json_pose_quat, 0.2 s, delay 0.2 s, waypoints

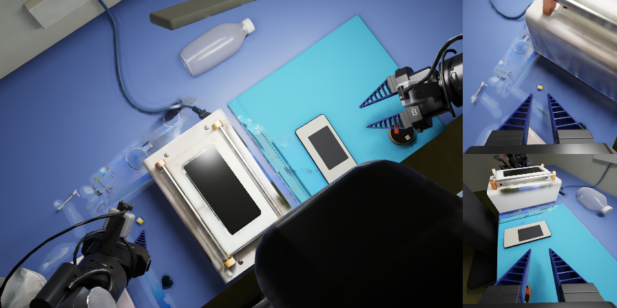R 206 -308 66, 26 80 -54, 95 -31 0, 40. L 286 191 37, 33 -47 -82, -82 -58 0, 34. Camera 159 48 1162, 12 -9 -99, -58 -82 0
{"right": {"position": [0.206, -0.308, 0.066], "rotation": [0.280, -0.710, -0.518, -0.386], "gripper": 0.040}, "left": {"position": [0.286, 0.191, 0.037], "rotation": [0.137, 0.848, -0.438, 0.265], "gripper": 0.034}}

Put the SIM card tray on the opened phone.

{"left": {"position": [0.294, 0.178, 0.011], "rotation": [0.139, 0.848, -0.439, 0.263], "gripper": 0.032}}
